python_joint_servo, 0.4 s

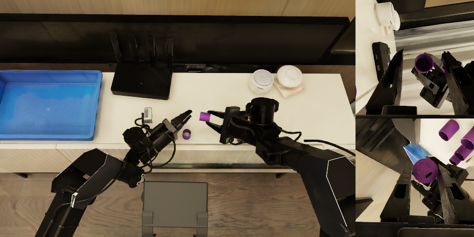R joints 17 109 -81 -17 26 105, 515 -101 121, 53 69 -49, -75 10 -66, 26. L joints -38 137 -85 -77 -19 -68, 525 -32 114, 68 -73 11, -14 2 99, 41. Camera 150 1 854, 44 0 -90, 3 -100 2
right.servo_j([0.303, 1.897, -1.421, -0.290, 0.448, 1.826])
right.gripper.move(0.026)
left.servo_j([-0.655, 2.392, -1.486, -1.350, -0.323, -1.188])
left.gripper.move(0.041)

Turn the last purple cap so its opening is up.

right.servo_j([0.304, 1.900, -1.432, -0.280, 0.448, 1.829])
right.gripper.move(0.019)
left.servo_j([-0.660, 2.393, -1.489, -1.345, -0.320, -1.184])
left.gripper.move(0.042)
